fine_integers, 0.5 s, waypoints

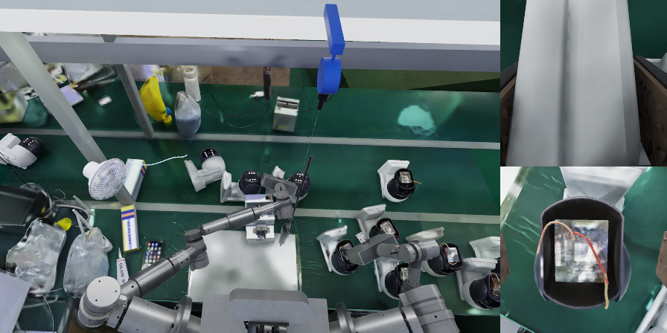R 299 -349 240, 36 19 -91, 47 -88 0, 78. L 655 -67 128, 68 1 -73, -20 -96 -20, 40. Camera -103 36 1376, 55 2 -83, 4 -100 1
29876,-34897,24010,-28899,-7156,-6225,7800,65478,-6696,12827,-27943,3985,-10893,4040

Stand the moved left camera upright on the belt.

30584,-34531,21628,-29020,-7079,-6295,7800,65553,-6613,13354,-28074,3617,-10987,5870
